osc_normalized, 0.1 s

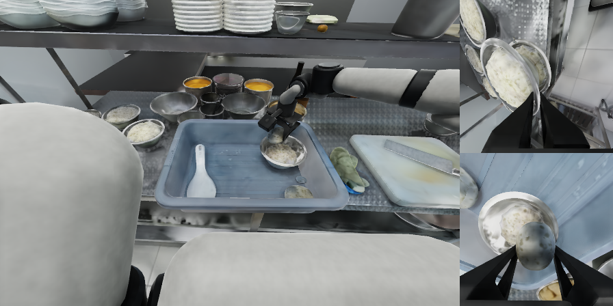R 528 -118 131, 0 1 -100, 74 67 1, 58. L 307 600 142, 50 -2 -87, -87 3 -50, 10. Base. Camera 64 60 506, 70 0 -72, 1 -100 1

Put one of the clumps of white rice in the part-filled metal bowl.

[-0.001, 0.000, -0.002, 0.000, 0.000, 0.004, -0.29, 0.000, 0.000, 0.000, 0.000, 0.000, 0.000, 1.00, 0.000, 0.000, 0.000]
